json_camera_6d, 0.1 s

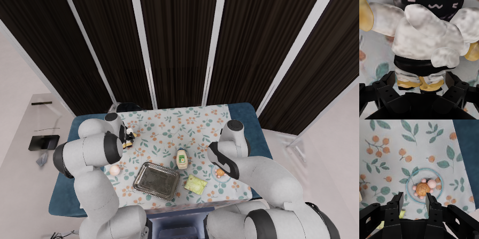R 243 207 1097, 1 56 83, 95 27 -19, 38. L -368 169 1303, 1 56 83, 89 -37 25, 85. Camera 1201, -1 -56 -83
{"right": {"position": [0.243, 0.207, 1.097], "rotation": [0.325, -0.787, 0.525, 0.946, 0.265, -0.188], "gripper": 0.038}, "left": {"position": [-0.368, 0.169, 1.303], "rotation": [-0.448, -0.738, 0.504, 0.894, -0.373, 0.247], "gripper": 0.085}}

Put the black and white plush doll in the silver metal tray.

{"right": {"position": [0.243, 0.207, 1.097], "rotation": [0.326, -0.786, 0.525, 0.945, 0.266, -0.187], "gripper": 0.038}, "left": {"position": [-0.368, 0.168, 1.303], "rotation": [-0.453, -0.737, 0.501, 0.891, -0.377, 0.252], "gripper": 0.085}}
